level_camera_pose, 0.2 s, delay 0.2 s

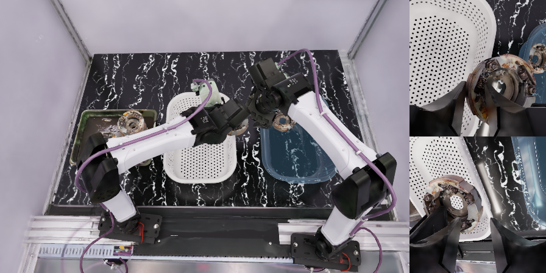R 104 749 462, -16 89 43, 87 33 -37, 41. L 14 777 476, 1 63 78, 94 -27 20, 28. Camera 973, -4 88 48, 100 4 0
R526687365484589543587533463041 L504694369501563578594473520028

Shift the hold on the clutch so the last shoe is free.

R524692366485589542587533463041 L504694369501563578594473520000
